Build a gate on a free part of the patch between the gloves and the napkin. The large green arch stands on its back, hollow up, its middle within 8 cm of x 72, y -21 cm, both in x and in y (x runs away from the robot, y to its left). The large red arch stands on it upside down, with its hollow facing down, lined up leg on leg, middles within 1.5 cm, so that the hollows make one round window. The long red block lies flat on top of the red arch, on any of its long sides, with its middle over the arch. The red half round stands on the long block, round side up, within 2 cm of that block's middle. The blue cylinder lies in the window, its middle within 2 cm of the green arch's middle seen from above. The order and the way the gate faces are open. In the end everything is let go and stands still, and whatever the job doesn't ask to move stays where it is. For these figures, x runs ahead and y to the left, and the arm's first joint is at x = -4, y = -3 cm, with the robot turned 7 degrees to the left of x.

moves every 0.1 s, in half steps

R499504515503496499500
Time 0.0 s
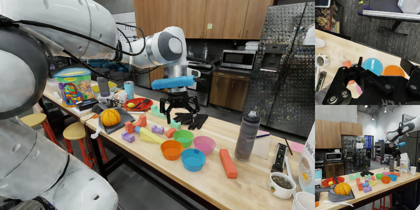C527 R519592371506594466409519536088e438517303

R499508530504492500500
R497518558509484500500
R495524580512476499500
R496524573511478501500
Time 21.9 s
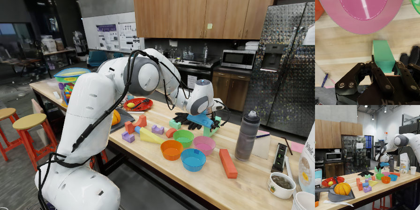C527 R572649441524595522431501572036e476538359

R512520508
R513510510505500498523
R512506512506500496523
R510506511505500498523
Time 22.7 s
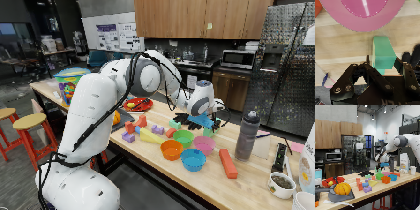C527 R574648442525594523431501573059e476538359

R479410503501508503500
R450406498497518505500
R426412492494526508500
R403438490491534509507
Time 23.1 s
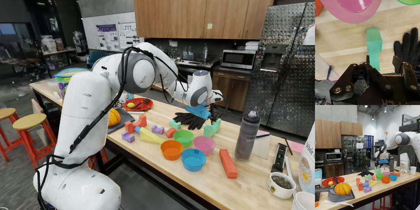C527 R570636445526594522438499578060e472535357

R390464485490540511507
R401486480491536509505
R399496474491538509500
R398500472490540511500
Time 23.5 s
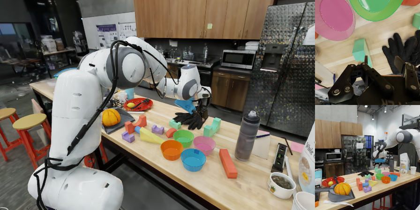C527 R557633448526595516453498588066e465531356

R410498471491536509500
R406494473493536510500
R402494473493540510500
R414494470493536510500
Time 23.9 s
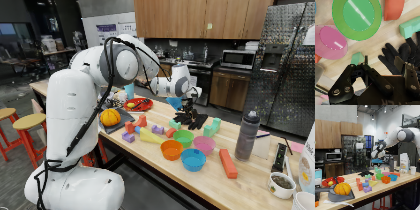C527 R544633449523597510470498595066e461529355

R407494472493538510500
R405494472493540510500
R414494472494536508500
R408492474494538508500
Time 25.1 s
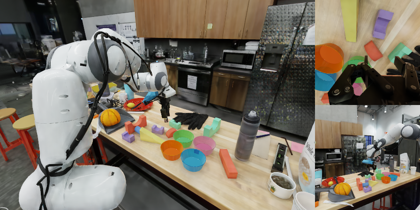C527 R509633451513599499524498597066e452526351

R404494479499538511500
R398494478500540513500
R407494476501536512500
R403494476501538512500
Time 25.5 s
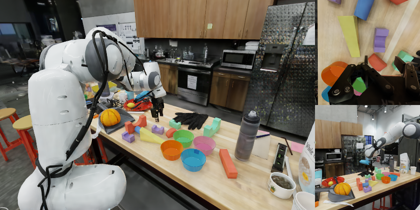C527 R499633452510599498539498592066e450525350

R398494476501542512500
R408494474501536512500
R406496475501536512500
R413498474501536512500
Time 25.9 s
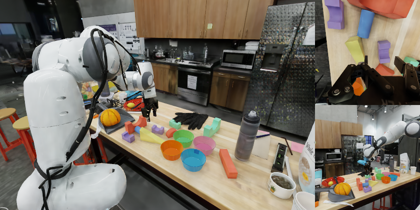C527 R487633453506600499555497584066e449524348

R417498474501534512500
R440498474500524509500
R448500475501520507500
R454502476501518507500
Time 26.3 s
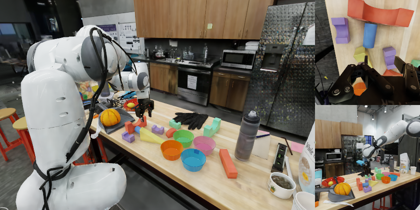C527 R478634453503600500566498575066e447523346

R455502479501518507500
R459502478502516505500
R467506480502512505500
R474510481502510505500
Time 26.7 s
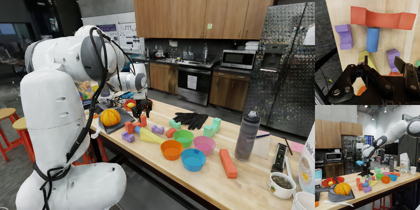C527 R474635453502600499570499572066e447523346

R478514481503508504500
R480518482503506504500
R482518482501506503500
R482514482
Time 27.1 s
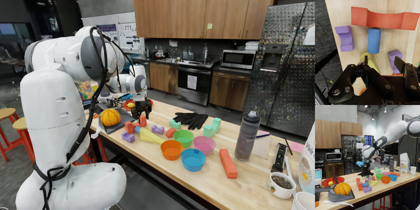C527 R473637452501600500571499570066e447523346

R484508486
R485506489
R485504489
R485504489
R485504489
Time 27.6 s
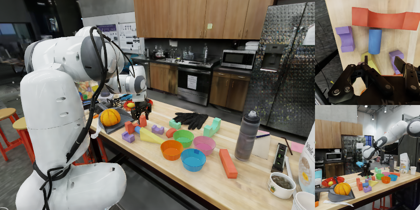C527 R473637452501600500572499570066e447523346

R488504488
R494500490
R497496492
R501494494
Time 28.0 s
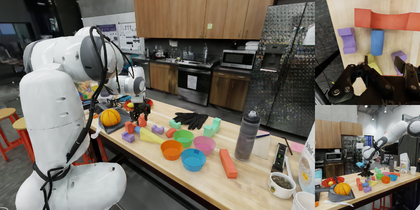C527 R471638451500600500572500569066e447523346

R503494495
R502496496
hold
hold
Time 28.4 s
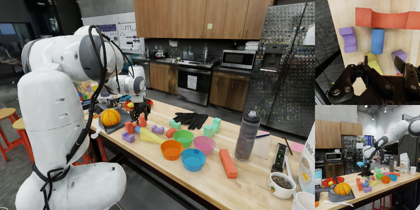C527 R471637451500600500573500569066e447522344

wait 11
R503518504
R504536502
R504550502
R502560501
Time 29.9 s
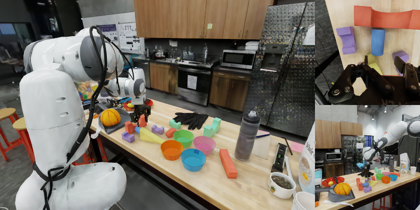C527 R471642451501600500573499568066e446523346

R502560501
R502558501
R499556502
R499554502
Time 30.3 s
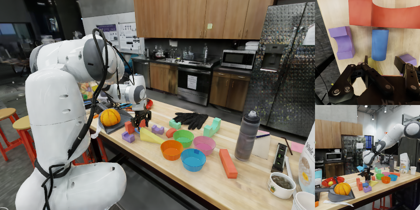C527 R472650451501600500573499568066e446525351

R499548502
R499542502
R497532501
R496526503
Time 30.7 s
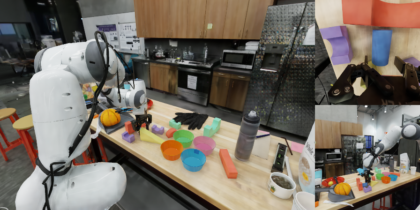C527 R472656450502600500573499568066e445527354

R495516502500496504460
R495510502500496504460
R496506503501496503460
R496504503501498503460
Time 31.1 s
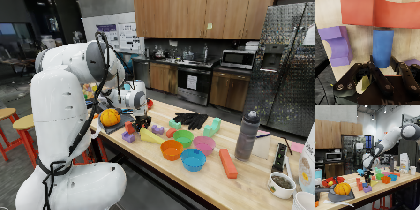C527 R472658451501600500573499568042e445527355

R497504501501498503460
R497504501501498503461
R497482501501498503462
R497462501501498503462
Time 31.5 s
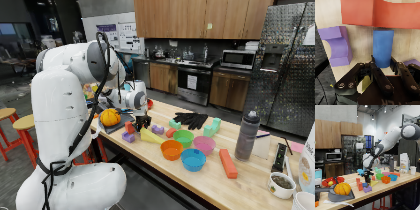C527 R472657451501600500573499569037e445527355

R498418499501498503463
R501380498
R517352492
R535340486
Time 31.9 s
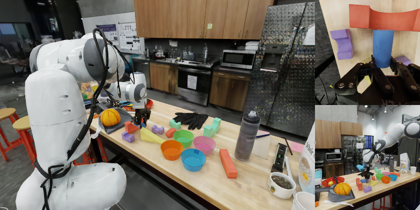C527 R472644453499600502572499569037e447524349

R569360480
R593386476495502497490
R607428475493500497490
R610462477493500497490
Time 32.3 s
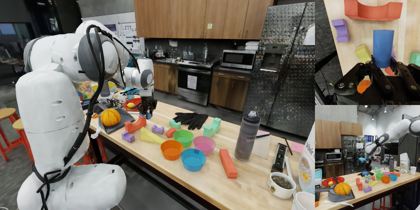C527 R484628451498600504573499569037e450521342

R606482482491498496490
R578492486491498496490
R577496492491498496490
R580500494492500498490
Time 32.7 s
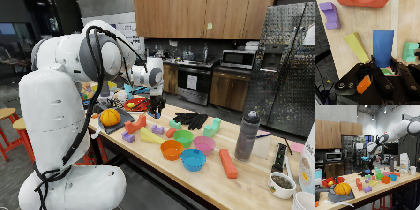C527 R497627449500600503572498569037e452522343

R594500494492500498490
R576500494494500499490
R578500495493500501490
R580500496493500501490
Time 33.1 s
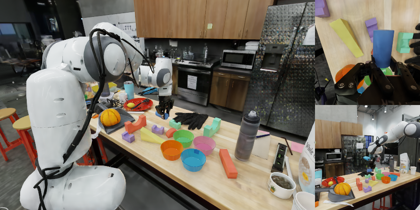C527 R509628448501600503572498570037e454524346

R590500496493500501490
R574498498493500501490
R577500497493500501490
R579500497495500502490
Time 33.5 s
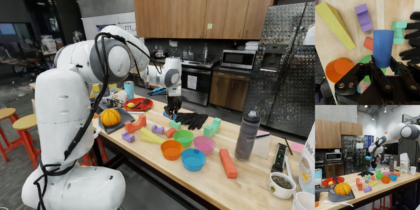C527 R521628447501600503572498570037e457526350

R588500495495500502490
R572498497495500502490
R577498497493500501490
R579498497493500501490
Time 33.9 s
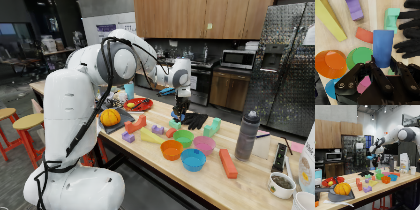C527 R533629446501600503572497570037e461529354

R589500498493500501490
R572500498495500502490
R576500498495500502490
R578500499494498504490
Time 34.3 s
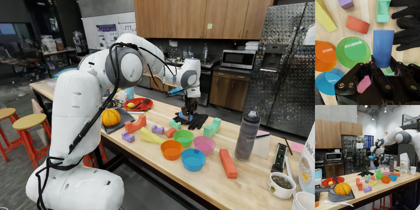C527 R543630445501600503572497569037e464532358

R589498500492498503490
R572498501493500501490
R574500502493500501490
R577502501495498502490
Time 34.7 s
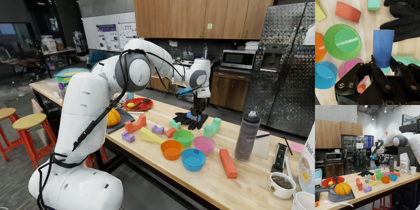C527 R556631444501600502572498569037e471538362

R588500502495498502490
R571500500495498502490
R574502502495500502490
R575504505494498504490
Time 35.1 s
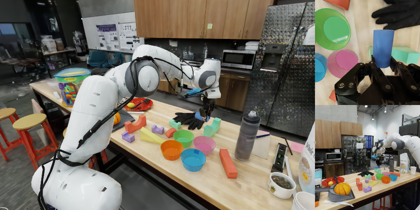C527 R567631443501600502572497569037e476543365

R579504506494498504490
R565504507495498502490
R558508508
R546508511
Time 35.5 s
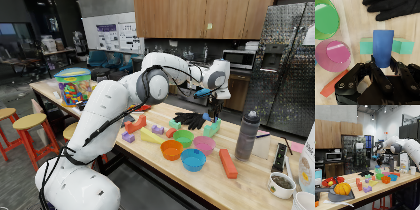C527 R580633442501600502572498569037e484552367

R537506511495498502490
R531504510495498502490
R524502509496498505490
R514506509
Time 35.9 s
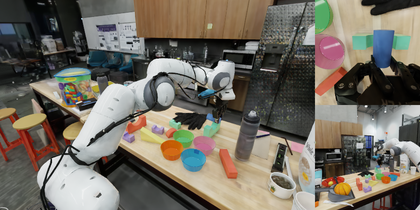C527 R585635442501600502572498570038e489558369

R507510508
R501514507
R497514507
R495514506
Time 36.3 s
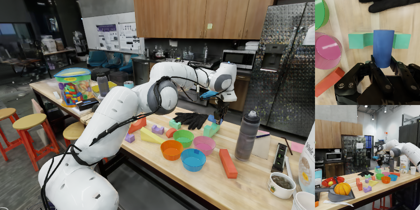C527 R587637443501600502572498570038e491561369

R493508506
R493502506
R491496505
R491494505
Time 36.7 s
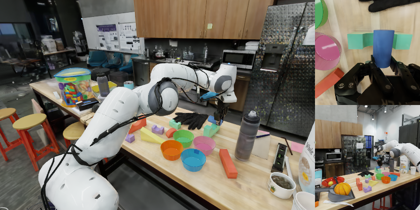C527 R588638443500600501572499570038e492562369

R491494505
R491494505
R492496503
R495498502
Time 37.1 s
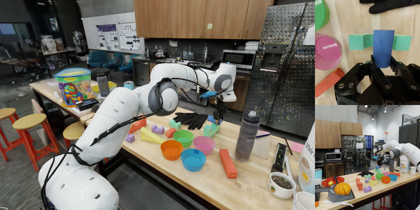C527 R587638443500600501571500570038e492562369

hold
hold
hold
hold
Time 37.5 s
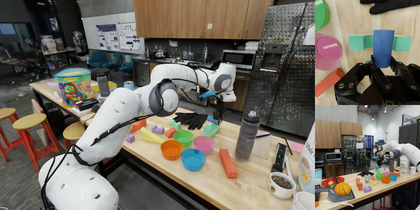C527 R586638444499600500571500571038e492563370

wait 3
R500516500
R501532498
R501546498
R503556499
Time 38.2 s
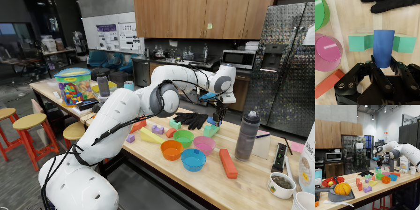C527 R586640443498600499571502570038e492564370

R505552503
R505546504
R505530504
R503516504
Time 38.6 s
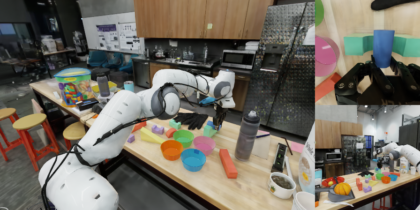C527 R587647443498600498571503570038e493567371

R503506504505500498524
R500502504505500498524
R500502504505500498524
R500502504505500498518
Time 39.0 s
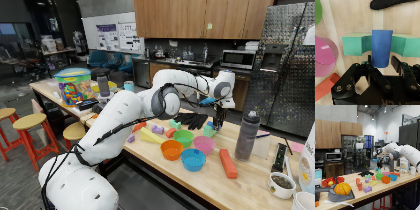C527 R587648443499600499571502570056e493567371

R496482503505500498509
R494458499
R477432502502494501500
R460414505501488503500
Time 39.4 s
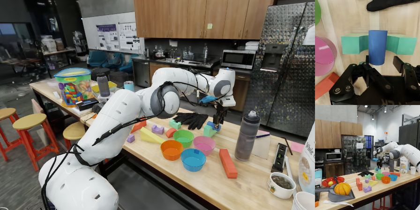C527 R588643445501600502571498571061e492564370

R432424508500478504500
R410438508499472506500
R407458505497472507500
R402474502495468506500
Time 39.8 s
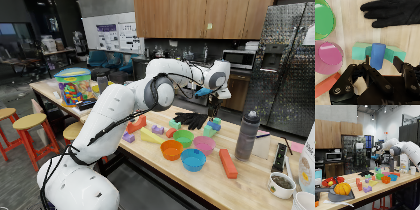C527 R579634449499600505564497577061e488558369

R401486499496466505500
R398492500496464505500
R422494496496472503500
R424492497497470501500
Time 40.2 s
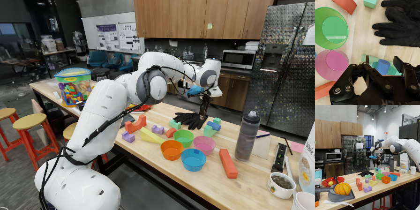C527 R564633453494600504550500587061e481550368

R423492499498468499500
R415492502500464500500
R432492499498472499500
R430490498498472499500
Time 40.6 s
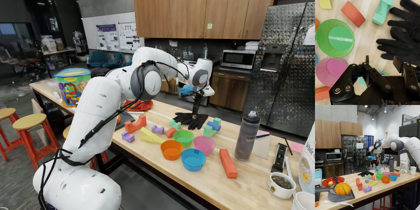C527 R552633456491600504536500593061e476546367

R428490499498470499500
R419490503497466501500
R438492500498472499500
R436492500498472499500
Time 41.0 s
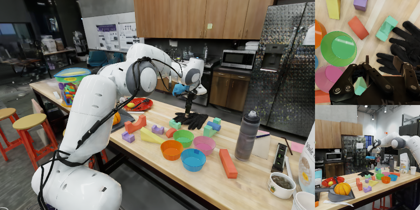C527 R540632459488599503522500597061e473542366

R434492500498470499500
R425492504498466499500
R443492499498472499500
R440492500498472499500
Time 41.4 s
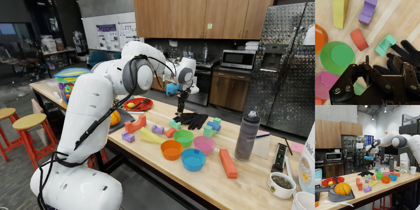C527 R528631463485599502508499600061e469540365

R437492501498470499500
R428492503497466501500
R443492499496472498500
R441490499496472498500
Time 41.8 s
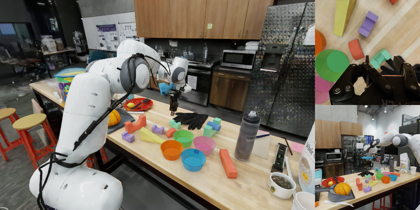C527 R518631466483599501495498600061e467539365

R436490499494470499500
R427490501493466501500
R445490494494472499500
R444490496494472499500
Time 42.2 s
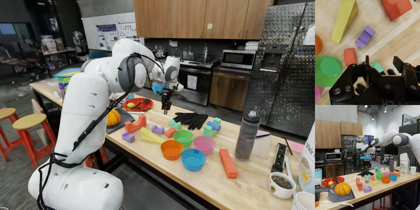C527 R505630470482598499479498598061e464538366

R442490497493470501500
R431490501493466501500
R448490498494472499500
R446488501492472498500
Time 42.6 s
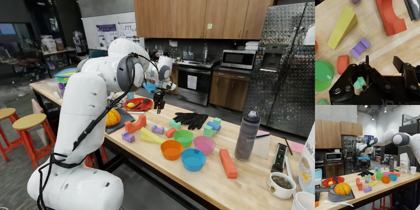C527 R494630472480598496467497594061e462538366

R445488503492470498500
R436486509491466500500
R455488507494474499500
R455492512492472498500
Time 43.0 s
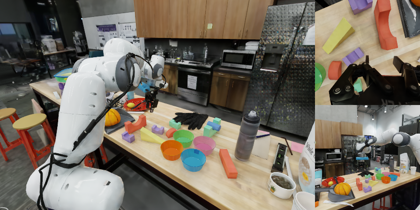C527 R482629474479597492454497589061e459538367

R456496513492472498500
R457498517492472498500
R473502516493478497500
R480506515493480497500
